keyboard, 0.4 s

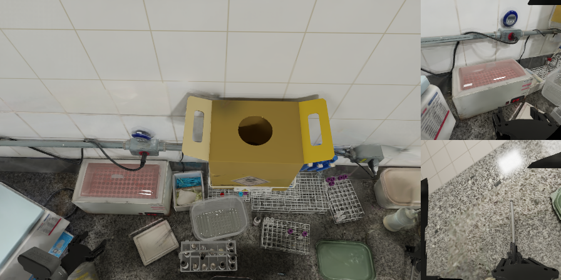R 717 1137 139, 25 96 -9, -87 26 42, 12. L -380 962 171, 32 60 73, 93 -3 -38, 62. Camera 1200, -1 88 48, 100 1 0

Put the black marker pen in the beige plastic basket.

R> d51 r84 w38 i14 e3 l10 x12
